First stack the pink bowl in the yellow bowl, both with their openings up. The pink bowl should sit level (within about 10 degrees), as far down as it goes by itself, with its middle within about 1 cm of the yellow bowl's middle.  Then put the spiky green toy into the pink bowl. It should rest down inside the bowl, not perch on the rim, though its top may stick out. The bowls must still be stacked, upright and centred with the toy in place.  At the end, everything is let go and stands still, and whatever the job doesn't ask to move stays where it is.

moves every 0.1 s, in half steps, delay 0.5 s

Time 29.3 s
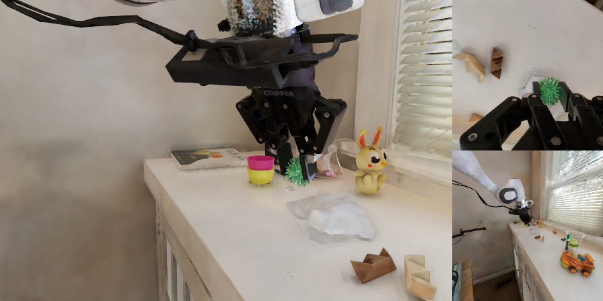C511 R521531367524593526429498570029e411432290

R507512586
R510512588
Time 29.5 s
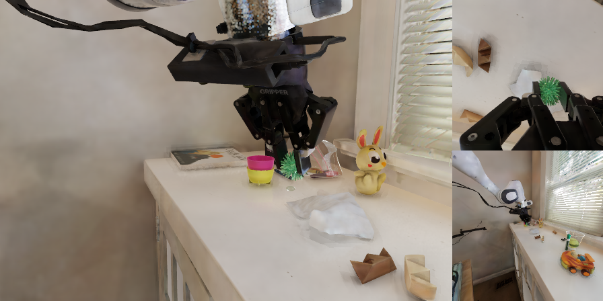C511 R521531374524593526429498570029e413432292

R508510598
R509512584
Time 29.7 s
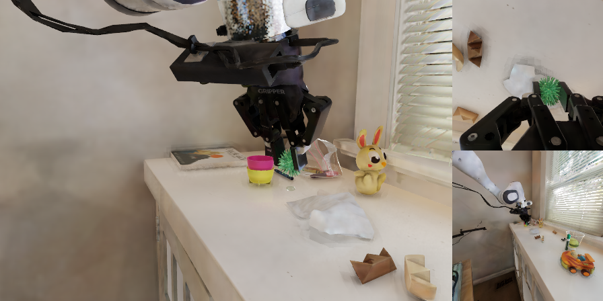C511 R520531379524594526429499570029e415433294

R508512588
R510512592
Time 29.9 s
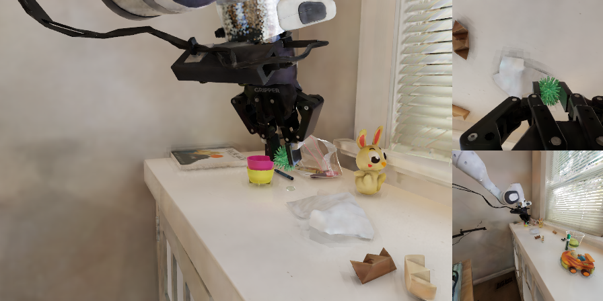C511 R520531386524594526429499570029e418434297

R508512600
R507512586
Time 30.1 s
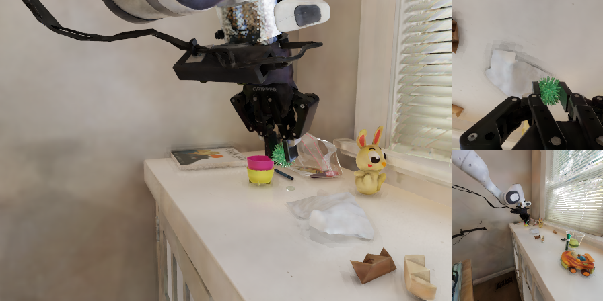C511 R520531391524594526429499570029e420435299

R508514590
R510512594
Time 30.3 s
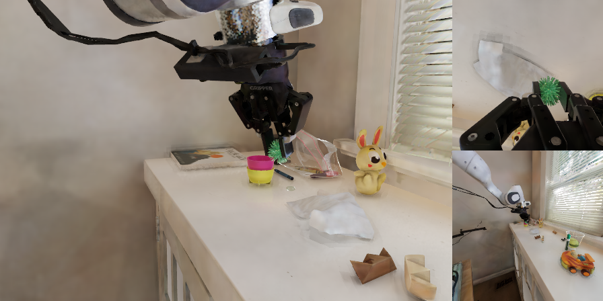C511 R519531397524594526429499570029e422436301

R508512602
R510512588
